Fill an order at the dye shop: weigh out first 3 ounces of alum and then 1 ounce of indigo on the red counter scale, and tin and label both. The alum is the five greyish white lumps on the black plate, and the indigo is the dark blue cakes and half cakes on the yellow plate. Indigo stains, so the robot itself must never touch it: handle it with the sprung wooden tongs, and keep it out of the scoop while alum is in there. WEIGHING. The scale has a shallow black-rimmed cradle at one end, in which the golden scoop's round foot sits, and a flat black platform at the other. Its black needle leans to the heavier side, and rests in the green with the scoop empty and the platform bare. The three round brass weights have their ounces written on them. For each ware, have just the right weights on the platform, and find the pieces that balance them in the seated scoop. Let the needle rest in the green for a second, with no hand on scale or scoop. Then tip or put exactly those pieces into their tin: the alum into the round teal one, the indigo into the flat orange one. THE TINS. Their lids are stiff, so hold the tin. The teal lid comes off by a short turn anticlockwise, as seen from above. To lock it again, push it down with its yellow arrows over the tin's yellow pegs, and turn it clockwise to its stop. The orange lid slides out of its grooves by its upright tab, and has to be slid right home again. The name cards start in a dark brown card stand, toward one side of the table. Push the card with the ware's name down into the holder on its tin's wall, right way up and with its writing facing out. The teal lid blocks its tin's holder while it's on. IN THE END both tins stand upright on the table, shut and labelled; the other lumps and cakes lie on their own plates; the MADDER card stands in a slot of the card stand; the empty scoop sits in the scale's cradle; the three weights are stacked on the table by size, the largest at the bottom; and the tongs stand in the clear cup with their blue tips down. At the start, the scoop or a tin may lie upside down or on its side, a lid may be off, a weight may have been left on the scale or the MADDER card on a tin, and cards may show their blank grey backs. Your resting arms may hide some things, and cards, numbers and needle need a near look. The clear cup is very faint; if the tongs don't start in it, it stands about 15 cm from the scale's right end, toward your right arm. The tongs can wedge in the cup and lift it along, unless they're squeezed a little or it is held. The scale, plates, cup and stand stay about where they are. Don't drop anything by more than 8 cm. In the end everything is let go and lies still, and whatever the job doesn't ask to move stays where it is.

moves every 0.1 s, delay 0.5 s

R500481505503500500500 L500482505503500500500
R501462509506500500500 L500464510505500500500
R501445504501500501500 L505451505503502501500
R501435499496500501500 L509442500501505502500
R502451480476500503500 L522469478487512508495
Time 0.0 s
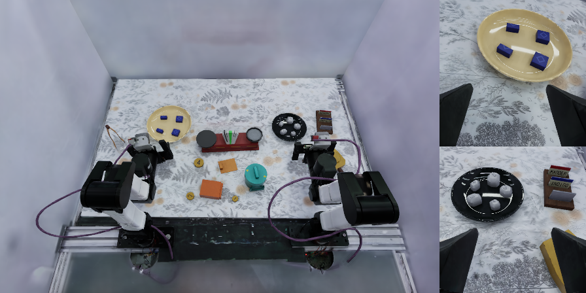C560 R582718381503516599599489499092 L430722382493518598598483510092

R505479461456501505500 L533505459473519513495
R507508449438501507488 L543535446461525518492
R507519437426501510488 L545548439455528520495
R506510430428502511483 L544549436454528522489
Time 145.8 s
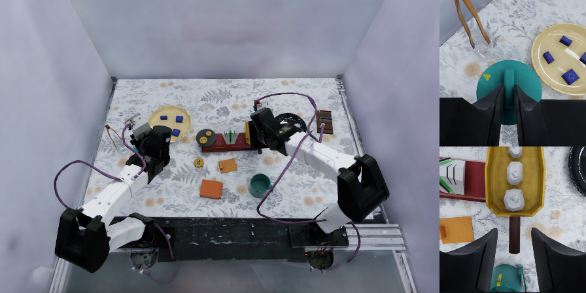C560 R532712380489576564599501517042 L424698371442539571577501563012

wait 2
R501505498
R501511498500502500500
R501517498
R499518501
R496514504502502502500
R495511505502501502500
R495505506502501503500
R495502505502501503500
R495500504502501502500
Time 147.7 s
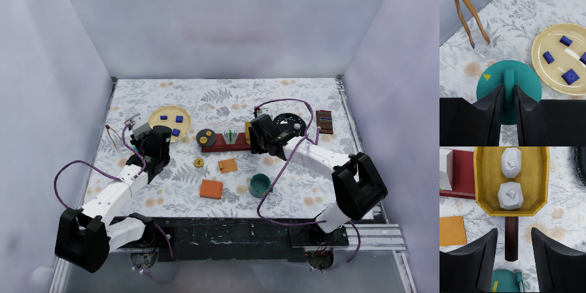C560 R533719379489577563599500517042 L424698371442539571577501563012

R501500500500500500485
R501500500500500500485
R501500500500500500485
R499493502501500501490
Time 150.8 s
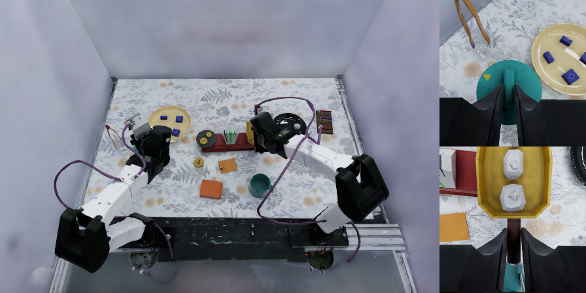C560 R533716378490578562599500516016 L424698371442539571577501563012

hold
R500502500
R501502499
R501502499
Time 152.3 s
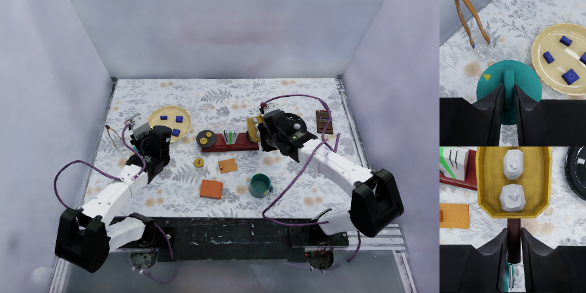C560 R540707372475574563594502535016 L424698371442539571577501563012

R526509429495444496490
R520515431493447498490
R513516434492450502490
R499521444491461506490
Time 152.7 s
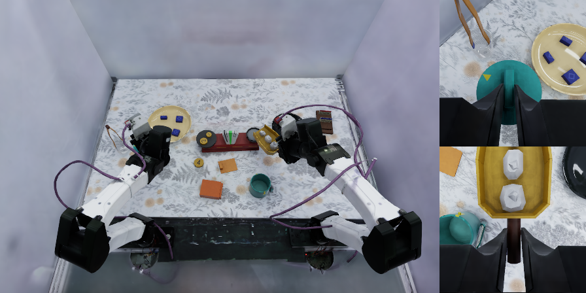C560 R554705360458574552573495568016 L424698371442539571577501563012

R490525450490472508490
R483517462492482510490
R482513467492489511490
R482508472491493511490
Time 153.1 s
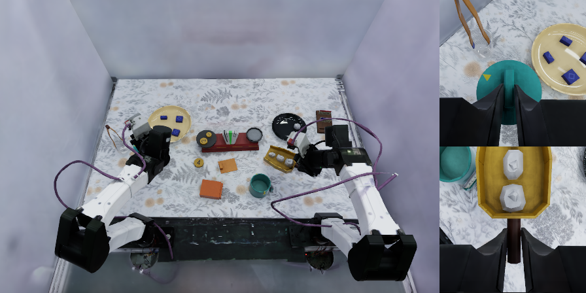C560 R567708346450581531540491591016 L424698371442539571577501563012

R483506474491496511490
R483507474490497510490
R483507473489498510490
R485505475490499510490
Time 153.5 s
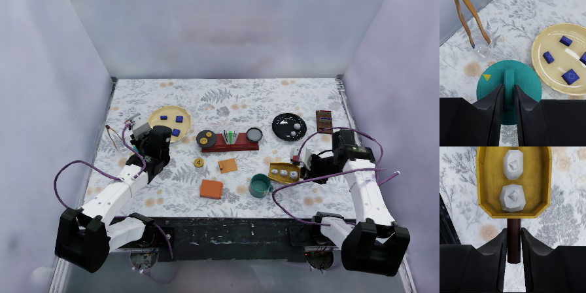C560 R569713341447583519520491598016 L424698371442539571577501563012

R487502480492499508490
R491499487495499506490
R494498493497500504490
R497499497
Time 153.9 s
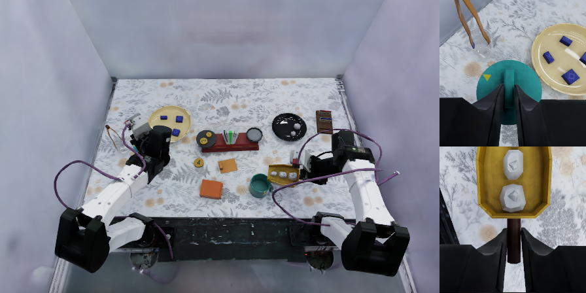C560 R568714339445582516518493598016 L424698371442539571577501563012

hold
hold
hold
R502501501
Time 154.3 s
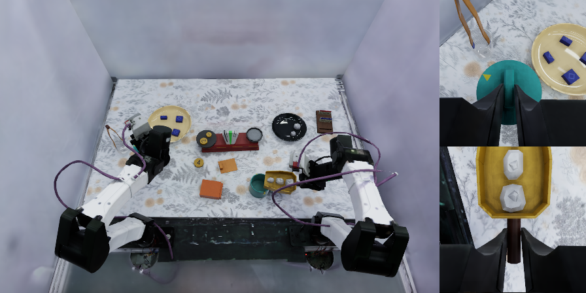C560 R565714335439579510517500599016 L424698371442539571577501563012

R502501501
hold
hold
hold
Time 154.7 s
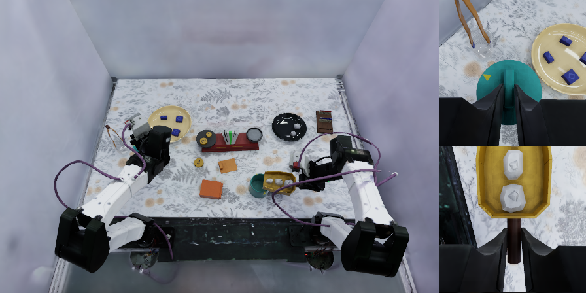C560 R565714334438578510517501599016 L424698371442539571577501563012

R498495503501499493490
R496489505501499487490
R495486506501499481490
R497482509502501478490
R502483513502505480490
R504486514502507482490
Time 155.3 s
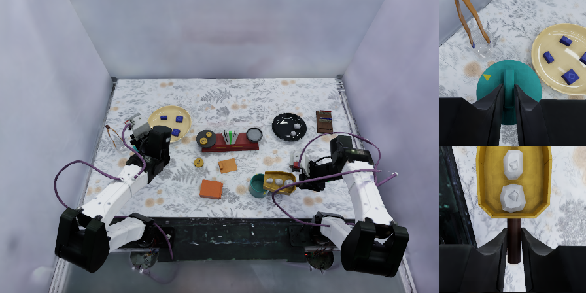C560 R565714334438578510517501598016 L424698371442539571577501563012

R506488514503507485490
R505489514503506487490
R504488513504505489490
R503487513504504490490
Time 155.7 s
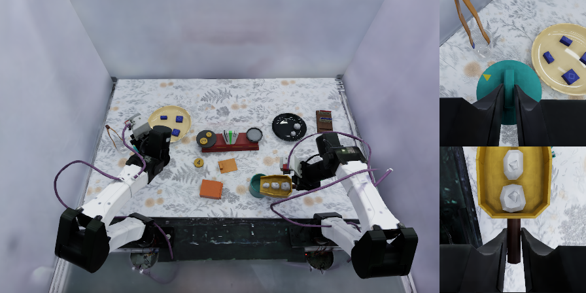C560 R561712332450586503509503600016 L424698371442539571577501563012

R502487512504504490490
R502487511504503490490
R502488511504503491490
R502488511505503491490
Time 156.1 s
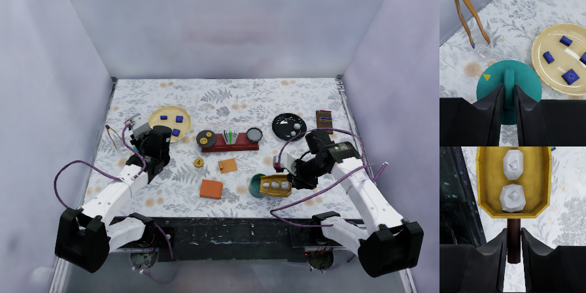C560 R561711333459591502513504599016 L424698371442539571577501563012

R502488511505503491490
R501487511505503491490
R501487511505503492490
R502487512505503492490
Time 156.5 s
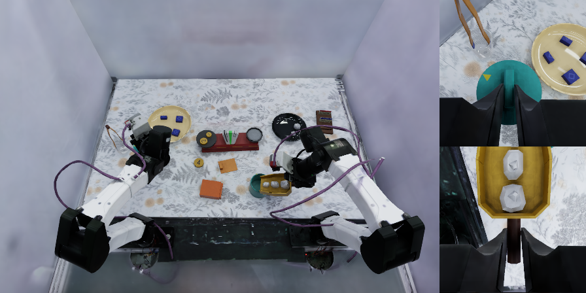C560 R560709333464593501513504599016 L424698371442539571577501563012

R502488512505503492490
R501487512505502492490
R500487511505502491490
R500487511505502491490
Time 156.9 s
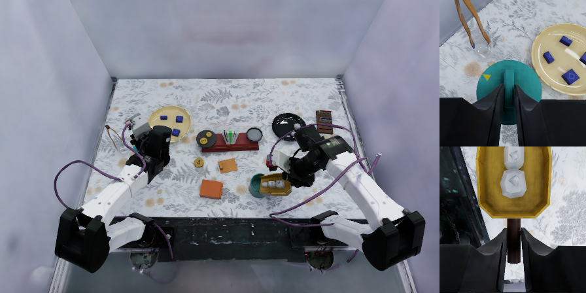C560 R559708333469595500513504599016 L424698371442539571577501563012

R500487511505503491490
R500487511505503491490
R500487511505503490490
R500487511505502490490
